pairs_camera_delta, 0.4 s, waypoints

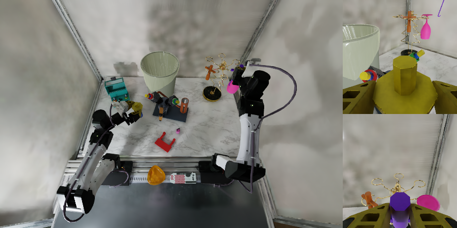R 338 -221 697, 8 -81 59, 100 7 -5, 18. L -181 -37 761, 77 -53 34, 63 67 -39, 53. Camera 952, 2 -51 -86

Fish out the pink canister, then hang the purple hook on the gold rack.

R: position x=-11 y=-49 z=-4 rotation rx=+7.8 ry=+0.3 rz=+1.1 grip=-18 | L: rotation rx=+0.4 ry=+0.1 rz=-0.1 grip=-41
